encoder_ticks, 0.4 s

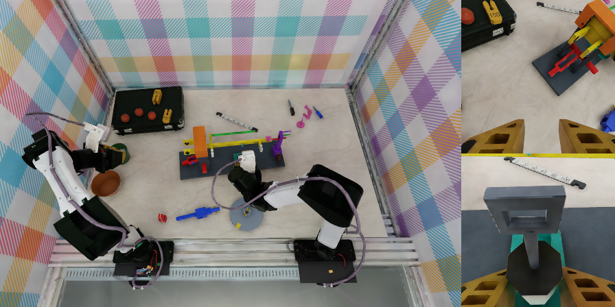R joints 57 101 38 23 42 29, 307 -42 60, 88 11 -47, 12 -99 1, 30. L joints 41 77 74 -81 50 63, 257 355 239, 54 -55 -64, -51 -82 27, 24. Camera -163 1 960, 50 1 -87, -1 -100 -1
2695,3192,2477,2313,2528,2380,30,2510,2925,2888,1122,2619,2767,24

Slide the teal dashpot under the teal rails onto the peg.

2687,3198,2484,2319,2518,2373,0,2510,2925,2888,1122,2619,2767,24
